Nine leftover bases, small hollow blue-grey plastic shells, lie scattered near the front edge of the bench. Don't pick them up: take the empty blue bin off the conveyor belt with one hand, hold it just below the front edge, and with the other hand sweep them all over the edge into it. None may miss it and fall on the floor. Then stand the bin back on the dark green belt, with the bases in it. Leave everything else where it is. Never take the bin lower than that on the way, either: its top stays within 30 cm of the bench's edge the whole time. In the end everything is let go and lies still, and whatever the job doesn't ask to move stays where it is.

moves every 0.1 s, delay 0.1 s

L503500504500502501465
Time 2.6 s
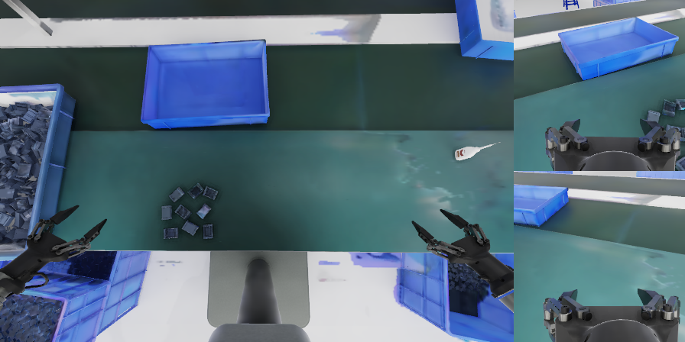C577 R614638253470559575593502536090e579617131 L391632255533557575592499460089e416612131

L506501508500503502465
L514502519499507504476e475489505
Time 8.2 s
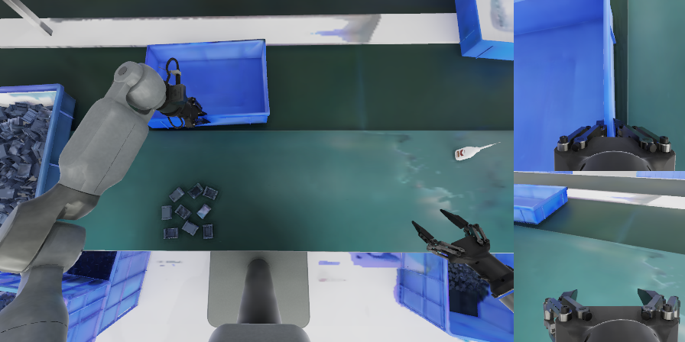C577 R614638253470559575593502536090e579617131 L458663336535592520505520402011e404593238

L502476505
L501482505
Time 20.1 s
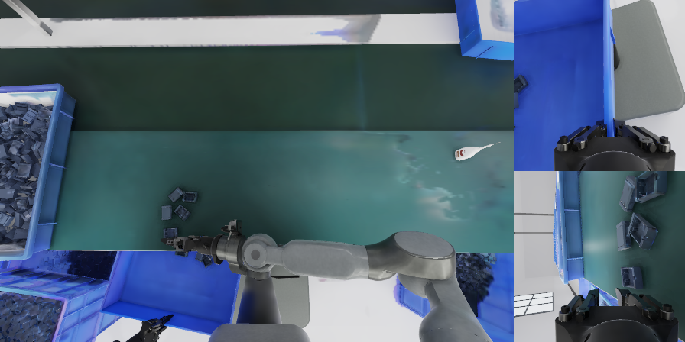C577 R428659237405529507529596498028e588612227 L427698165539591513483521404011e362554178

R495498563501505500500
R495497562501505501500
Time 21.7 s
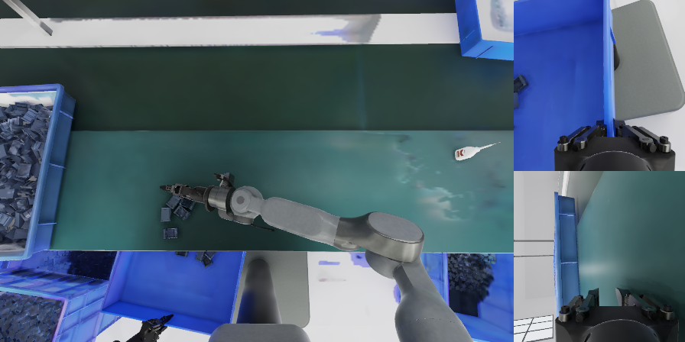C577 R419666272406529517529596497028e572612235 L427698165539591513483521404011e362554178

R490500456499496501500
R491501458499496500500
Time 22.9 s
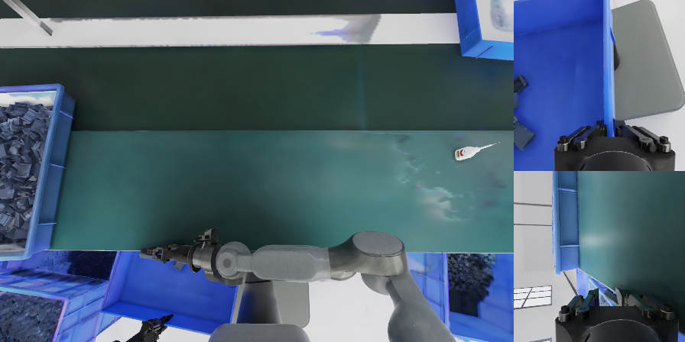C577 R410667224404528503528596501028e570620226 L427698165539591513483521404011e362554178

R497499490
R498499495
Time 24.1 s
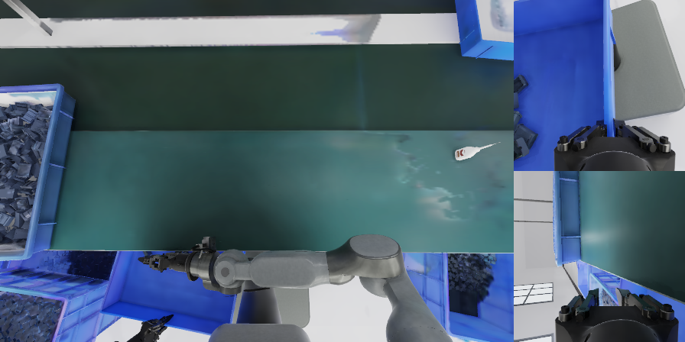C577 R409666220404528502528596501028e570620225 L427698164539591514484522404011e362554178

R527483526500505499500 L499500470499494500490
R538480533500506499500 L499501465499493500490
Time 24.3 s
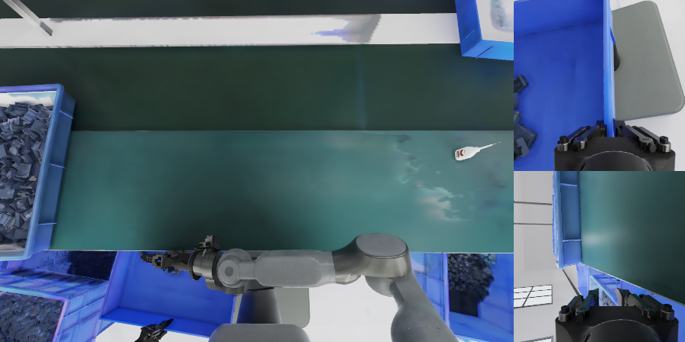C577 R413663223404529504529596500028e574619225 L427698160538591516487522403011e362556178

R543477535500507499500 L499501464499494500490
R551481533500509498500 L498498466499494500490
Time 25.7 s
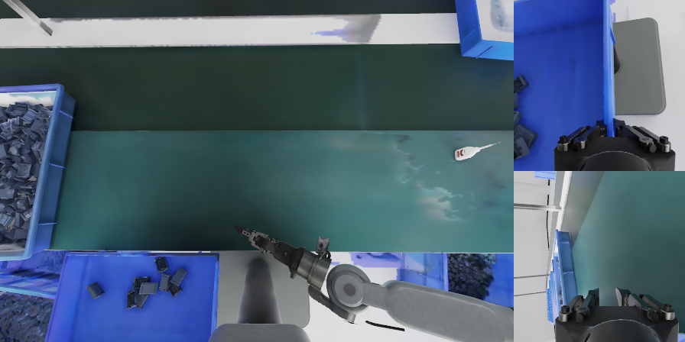C577 R488647245416536540533593484028e633580201 L420659151535592519500520402011e365526191

R563496507499509497500 L502494556
R557498506499508497500 L503496560
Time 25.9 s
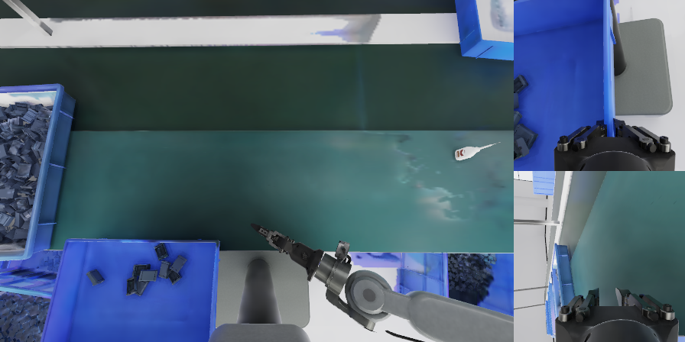C577 R503646247420538547533593481028e639569193 L419657164535592518500519402011e369516196

R550498506499507497500 L504496561
R535499504499505498500 L504496560
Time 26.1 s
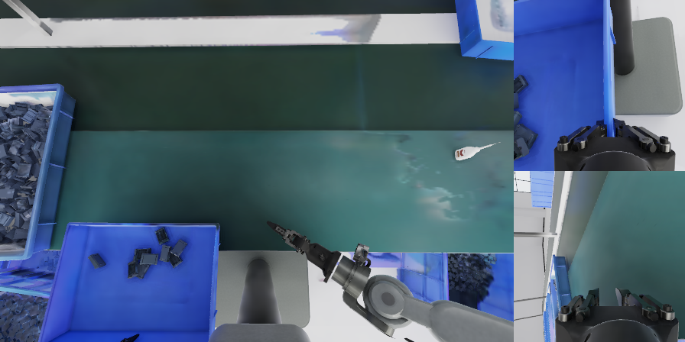C577 R513645248423540550533592479028e641561189 L420656176535592518500519402011e372510198

R523499503500503499500 L505496561
R510499501 L507497560e511482501
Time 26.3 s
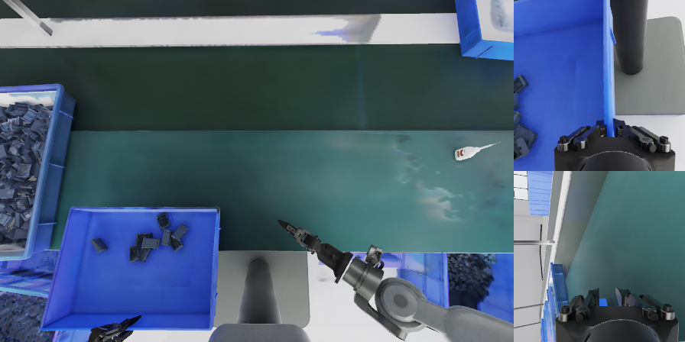C577 R517645249424540552533592478028e642558187 L420656185535592518500519402011e374505198

R504500501 L508497561e507488500
L509497559
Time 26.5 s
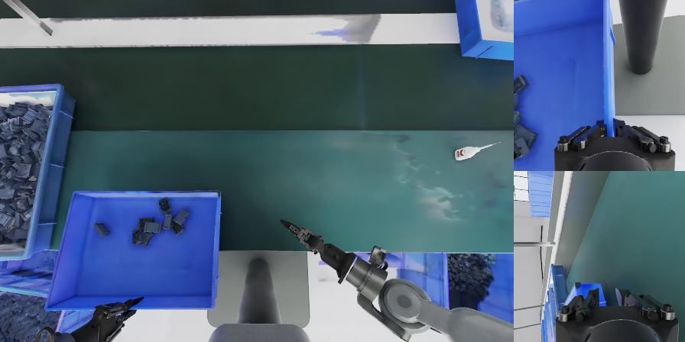C577 R518644249425540552533592478028e642556186 L420656196535592518500520402011e376502198

L510497560
L511497561
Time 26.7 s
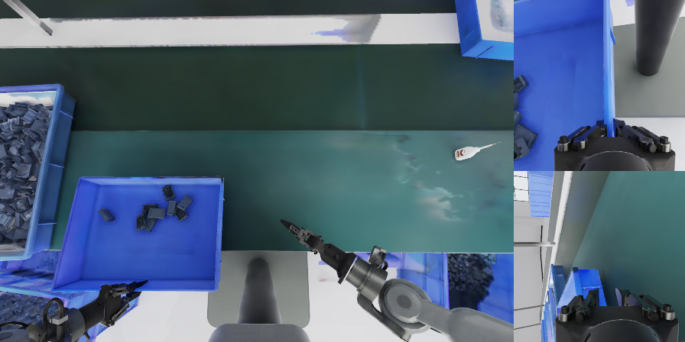C577 R518644249425540552533592478028e642556186 L422655207536592518500519402011e376501197

L512498561
L513498561502500499490
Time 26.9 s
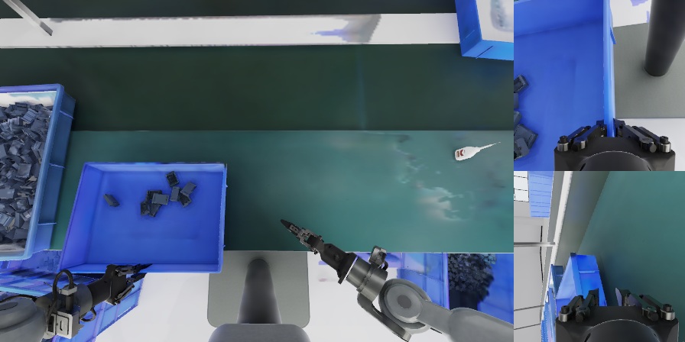C577 R518644249425540552533592478028e642556186 L424655219536592518500519402011e375503195

L514498561
L515498560502499500490
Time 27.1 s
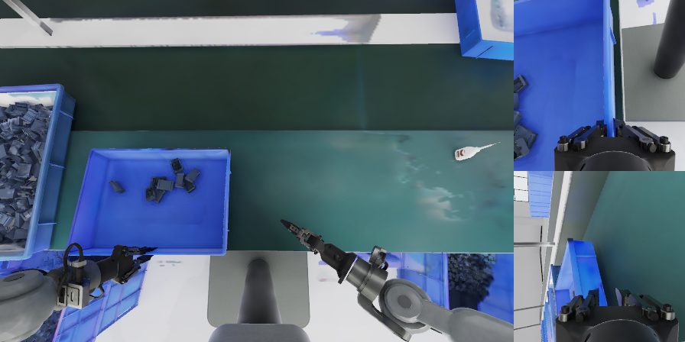C577 R518645249425540552533592478028e642556186 L427655233536591518500519402011e371509194

L516498559
L515498555
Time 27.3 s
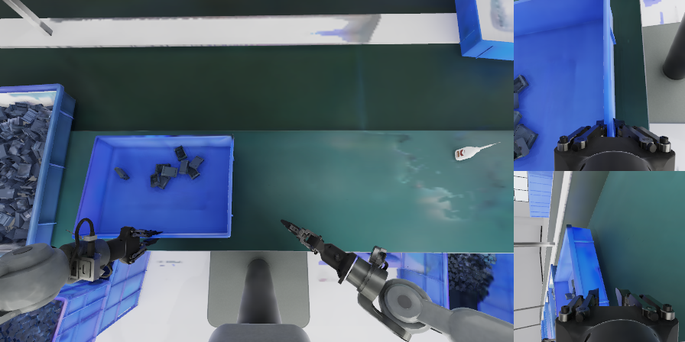C577 R518645249425540552533592478028e642556186 L430655241536592518501519402011e369515193

L514498551
L513498547e492541508
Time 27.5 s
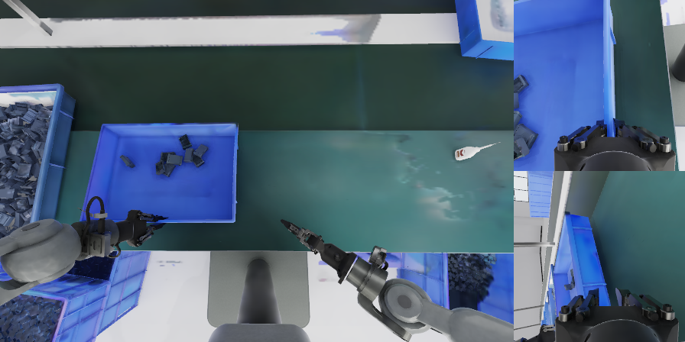C577 R518645249425540552533592478028e642556186 L433656251536592518501519402011e365525193

L513497546e503517528
L514497551
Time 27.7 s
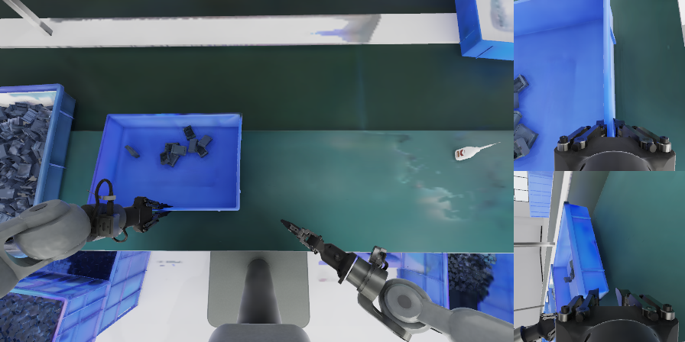C577 R518644249425540552533592478028e642556186 L435656260536591519501519402011e365531197

L515498554502499501490
L515499556
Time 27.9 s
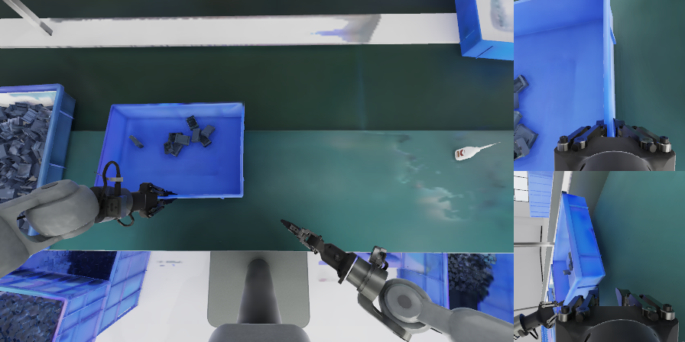C577 R518644249425540552533592478028e642556186 L439655273536591520502520402011e369529210

L515500557
L515499560
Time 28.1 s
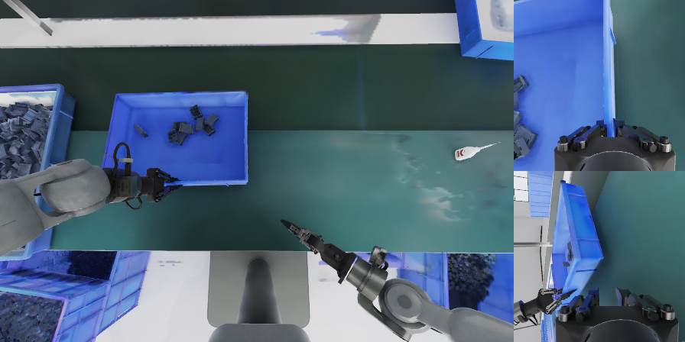C577 R518644249425540552533592478028e642556186 L442656280535591519502520402011e373528219

L515498560e525507538
L515498559e525510535
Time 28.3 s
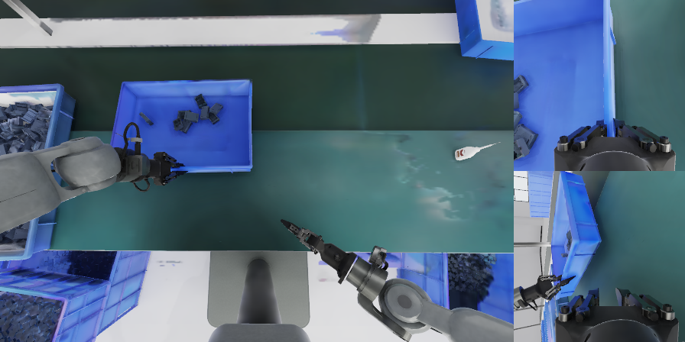C577 R518644249425540552533592478028e642556186 L445656292535592519502520402011e379528228

L516497560501498499490
L516497561
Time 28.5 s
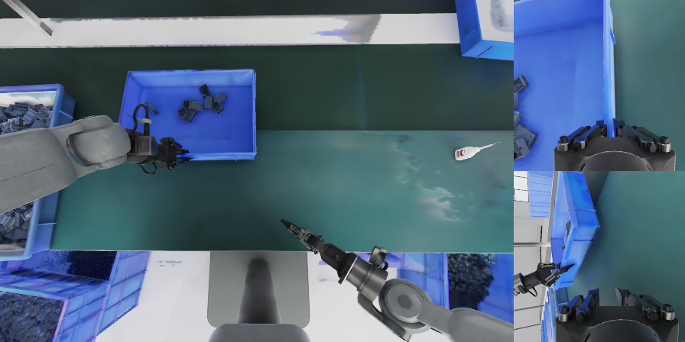C577 R518644249425540552533592478028e642556186 L448656302535592519502520402011e384530235

L515497561
L514497559
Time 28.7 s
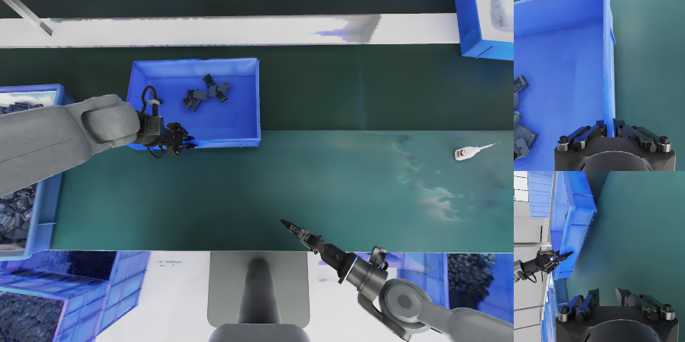C577 R518645249425540552533592478028e642556186 L451657314536591519503520402011e391532242

L514496558
L511498548
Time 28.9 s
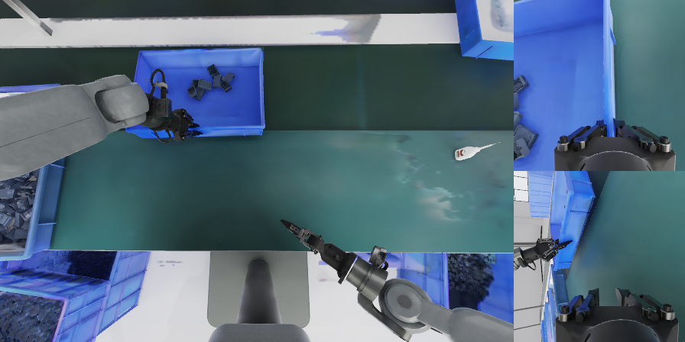C577 R518645249425540552533592478028e642556186 L455657324535592519502520402011e397535249

L508500540
L503511525
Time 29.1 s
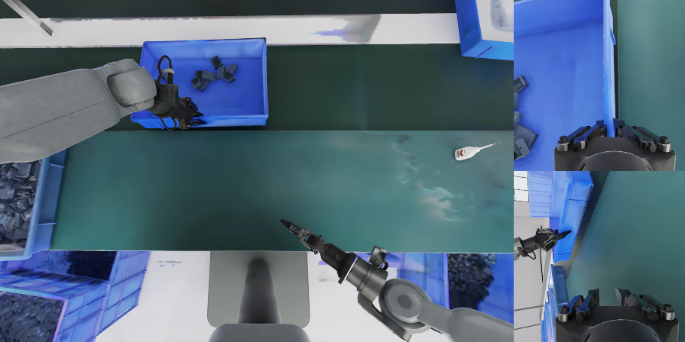C577 R518645249425540552533592478028e642556186 L457657333535591520502520402011e403538253

L501519515e509521506
L501518506e504519503
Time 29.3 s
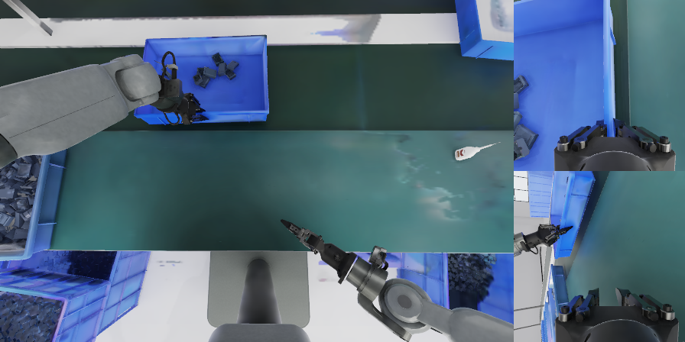C577 R518645249425540552533592478028e642556186 L457662337535591520503521402011e406542255

L501514504
L502508506
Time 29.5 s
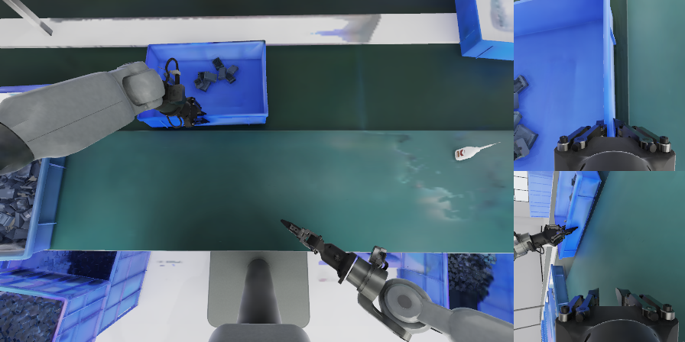C577 R518645249425540552533592478028e642556186 L457666337535591520503521402011e407545256

L501507504
L500503503
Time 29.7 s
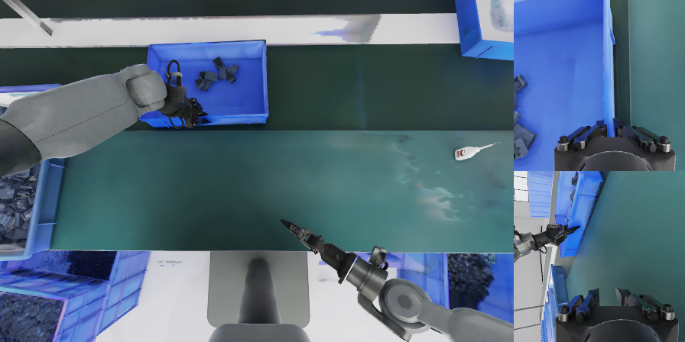C577 R518645249425540552533592478028e642556186 L457667337535591520503521402011e408547256

L500500503
L500500503
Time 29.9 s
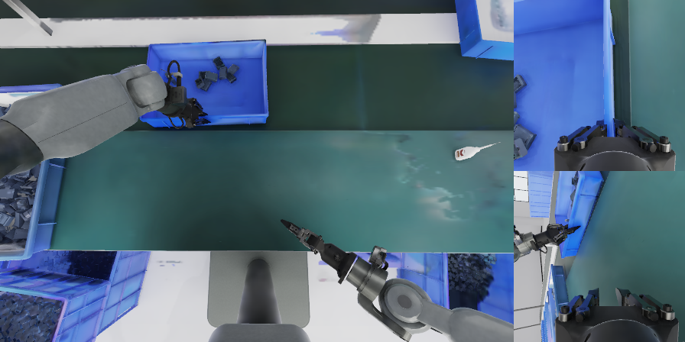C577 R518644249425540552533592478028e642556186 L457667337536591520503521402011e408547256

L500500503
L500500503
L500500503
L500500503
L500500503
L500500503
L500500503
L500500503
L500500503
L500500503
L500500503501499500538
L500500503501499500538
L500500500500499500530
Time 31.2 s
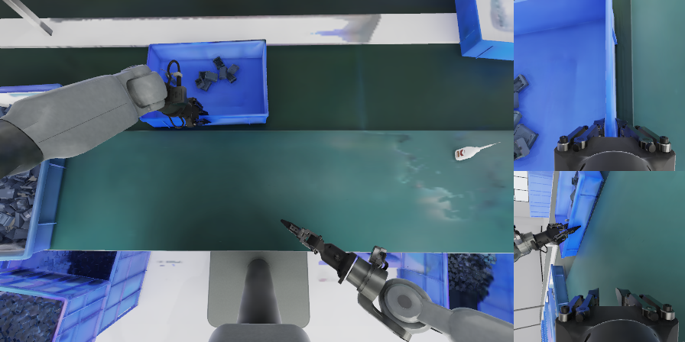C577 R518644249425540552533592478028e642556186 L457667338535591522504522403036e408547256

L500500499499500500511
hold
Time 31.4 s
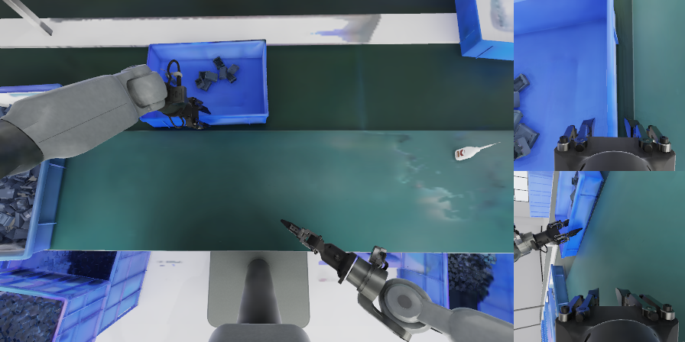C577 R518644249425540552533592478028e642556186 L457667338535591522504522402046e408547256

hold
hold
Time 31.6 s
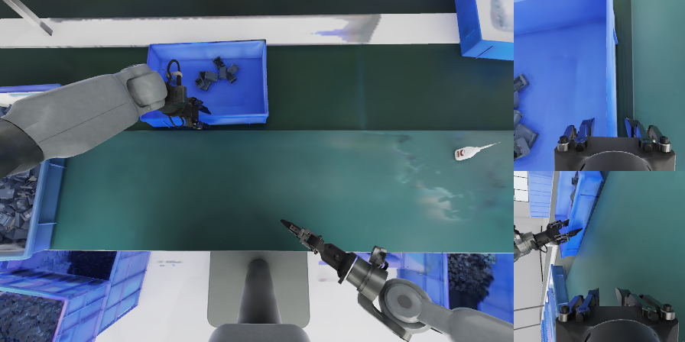C577 R518644249425540552533592478028e642556186 L457667338535591521504521402047e408547256

hold
L499496499
L497491498
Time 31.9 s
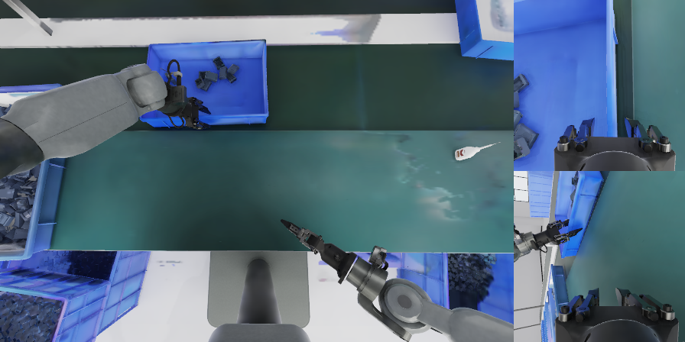C577 R518644249425540552533592478028e642556186 L457667338535591521503521402047e408547256

L492478496
L488469494
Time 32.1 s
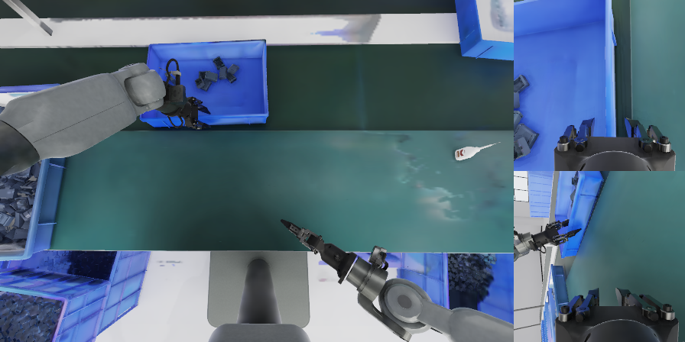C577 R518644249425540552533592478028e642556186 L456663337536591521504521402047e405544255

L485461492
L484457489
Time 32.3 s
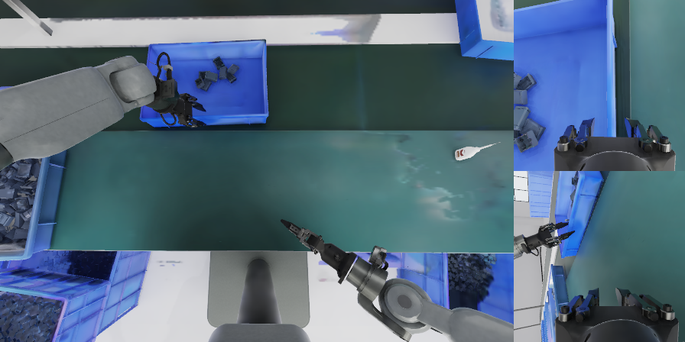C577 R518644249425540552533592478028e642556186 L454658336536591521504521402047e403540253

L477462483
L472469476
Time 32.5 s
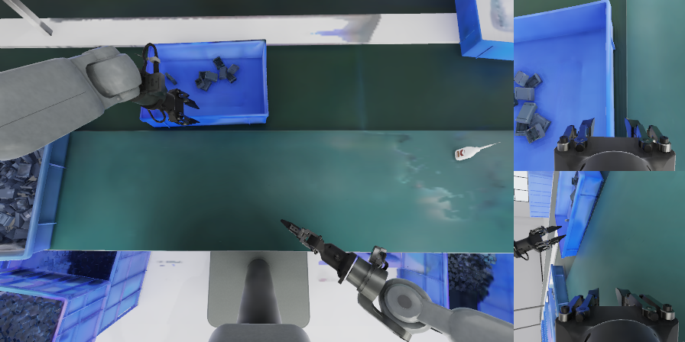C577 R518644249425540552533592478028e642556186 L450649334536591521504521402047e397534249

L472480473
L476484476
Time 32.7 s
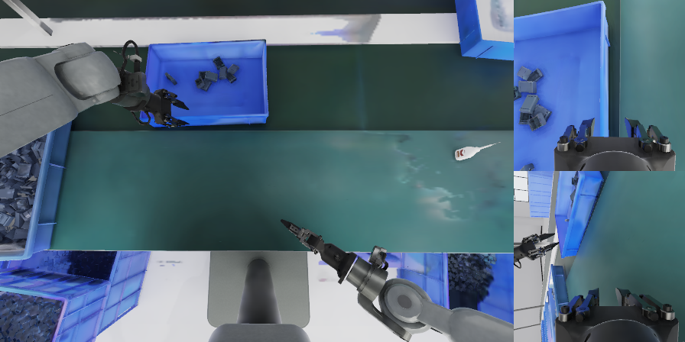C577 R518644249425540552533592478028e642556186 L444643329535591521504521402047e391530243

L483490482
L489493489e487500486
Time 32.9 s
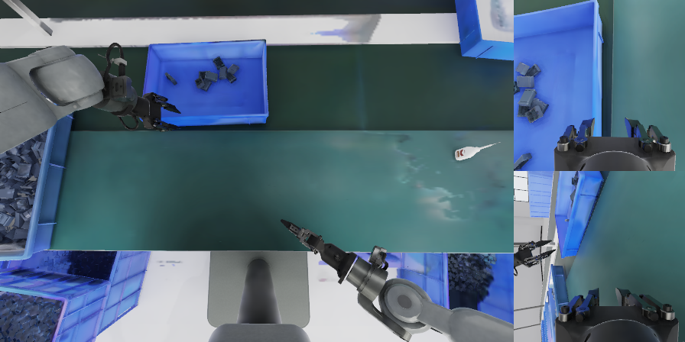C577 R518644249425540552533592478028e642556186 L439641324535591521504521402047e387528238

L496497495e493502493
L500498499
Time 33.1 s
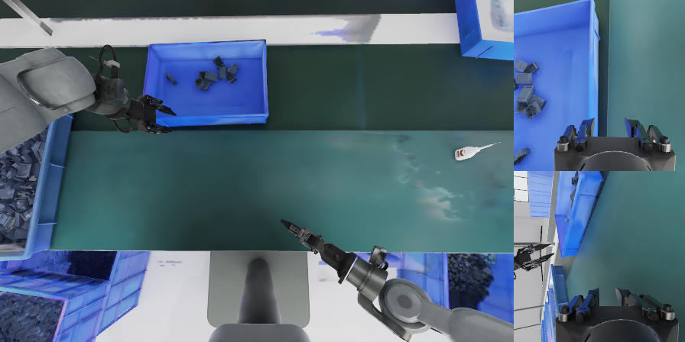C577 R518644249425540552533592478028e642556186 L437639322535591521504521402047e385528236

hold
hold
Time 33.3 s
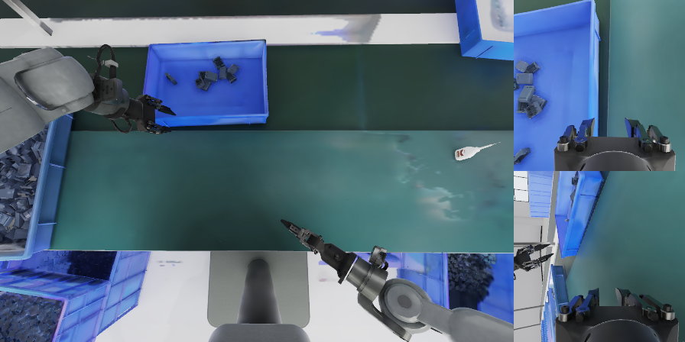C577 R518644249425540552533592478028e642556186 L438639322536591521504521402047e384528235

hold
hold
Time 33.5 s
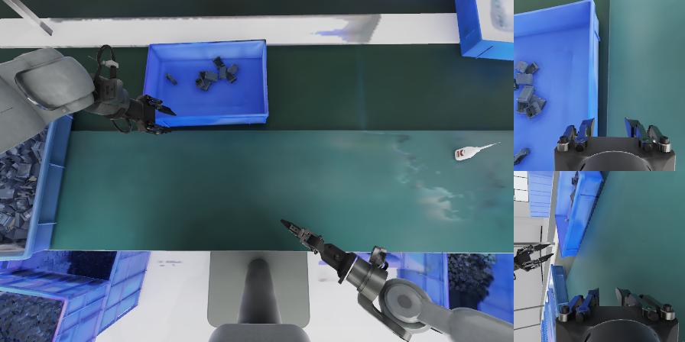C577 R518644249425540552533592478028e642556186 L438639322536591521504521402047e384528235

hold
hold
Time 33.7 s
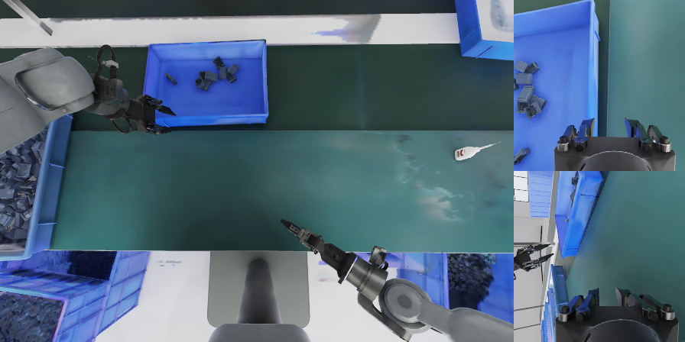C577 R518644249425540552533592478028e642556186 L438639322536591521504521402047e384528235

hold
hold
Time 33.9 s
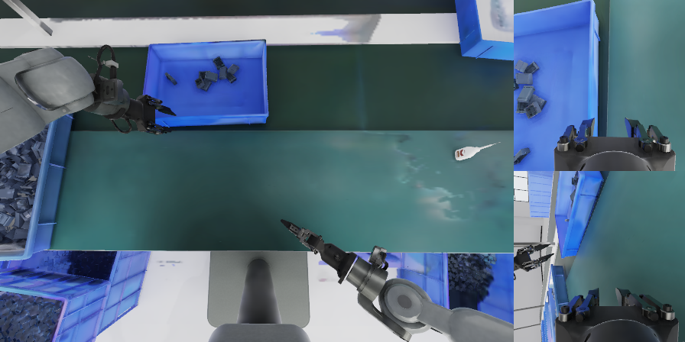C577 R518644249425540552533592478028e642556186 L438639322535591521504521402047e384528235

hold
hold
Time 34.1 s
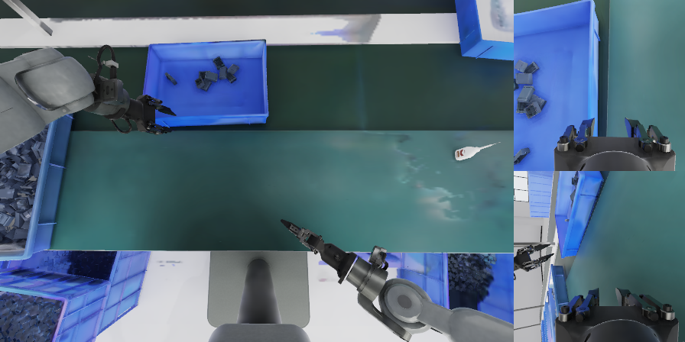C577 R518644249425540552533592478028e642556186 L438639322535591521504521402047e384528235

hold
hold
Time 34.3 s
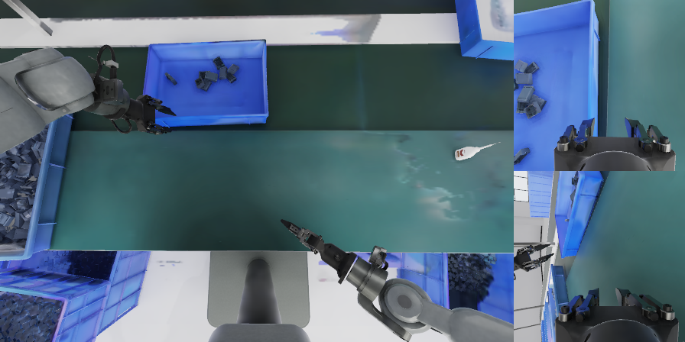C577 R518644249425540552533592478028e642556186 L438639322535591521504521402047e384528235

hold
hold
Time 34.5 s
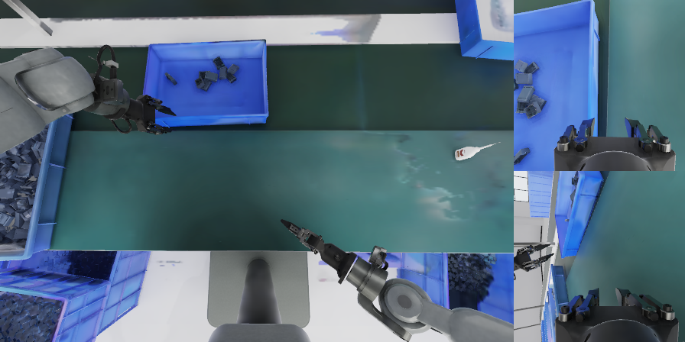C577 R518644249425540552533592478028e642556186 L438639322535591521504521402047e384528235

done
